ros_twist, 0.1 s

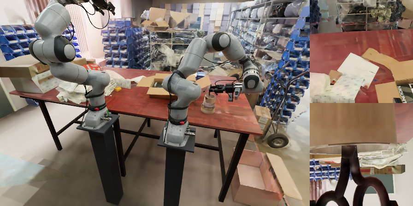R 359 -505 204, 15 96 -22, -98 17 7, 79. L 319 300 727, 79 -5 -61, -6 -100 0, 89. Camera -865 -387 703, 84 24 -48, 27 -96 0

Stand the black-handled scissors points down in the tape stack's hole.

right_twist: {linear: {x: -0.001, y: -0.006, z: -0.070}, angular: {x: 0.00, y: 0.00, z: 0.00}}
right_gripper: {position: 0.039}
left_twist: {linear: {x: 0.000, y: 0.000, z: 0.000}, angular: {x: 0.00, y: 0.00, z: 0.00}}
left_gripper: {position: 0.089}
